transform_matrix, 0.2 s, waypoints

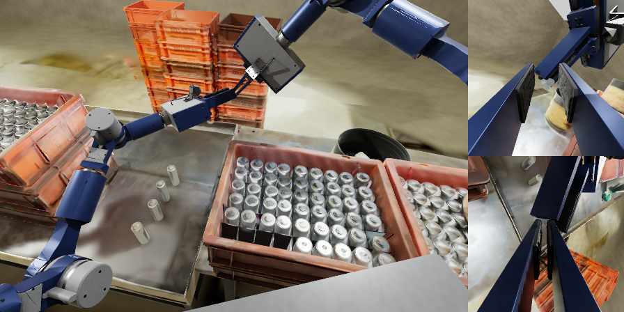R 663 -130 409, 27 54 -80, 53 61 59, 5. L 658 -105 406, 32 -94 10, -90 -27 36, 25. Base. Head -12 46. Camera 118 -11 721, 69 -14 -71, -20 -98 1
right matrix: -0.804 0.530 0.269 0.663 0.582 0.611 0.537 -0.130 0.121 0.588 -0.800 0.409; gripper: 0.005
left matrix: 0.310 -0.895 0.319 0.658 0.200 -0.267 -0.943 -0.105 0.929 0.356 0.096 0.406; gripper: 0.025
base: 0.000 0.000 0.000
head: -0.201 0.797

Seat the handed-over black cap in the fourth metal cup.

right matrix: -0.806 0.529 0.267 0.663 0.580 0.612 0.537 -0.129 0.121 0.588 -0.800 0.409; gripper: 0.003
left matrix: 0.313 -0.895 0.319 0.658 0.206 -0.264 -0.942 -0.105 0.927 0.361 0.101 0.407; gripper: 0.014
head: -0.200 0.793
